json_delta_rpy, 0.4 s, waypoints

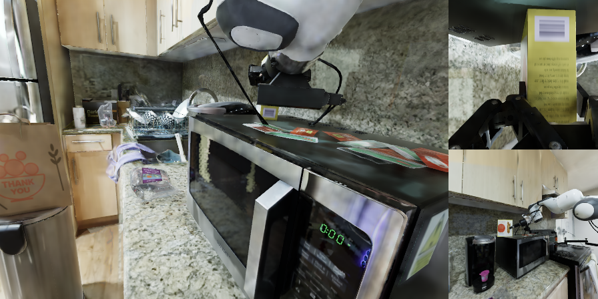R 819 -140 373, 67 64 -38, -69 72 0, 51. Camera 315 -465 366, 70 66 -28, 70 -71 7

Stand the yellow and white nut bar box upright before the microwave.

{"arm": {"position": {"x": 8.6, "y": 0.2, "z": 2.3}, "rotation": {"roll": 0.7, "pitch": -1.1, "yaw": -1.7}, "grip": 0.06}}
